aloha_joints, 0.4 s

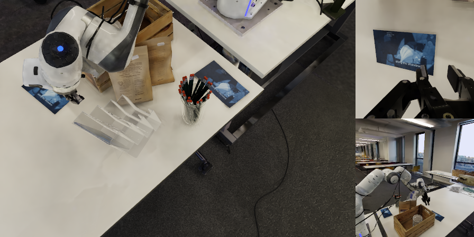R joints -3 47 8 -81 -40 125 17, 740 -48 100, 8 -44 -89, -17 88 -45, 36. Camera 789 527 827, -31 -34 -89, -74 67 1
[-0.050, 0.817, 0.141, -1.419, -0.700, 2.180, 0.301, 0.41]

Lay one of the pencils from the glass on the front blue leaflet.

[-0.054, 0.483, 0.227, -1.743, -0.644, 2.120, 0.218, 0.41]
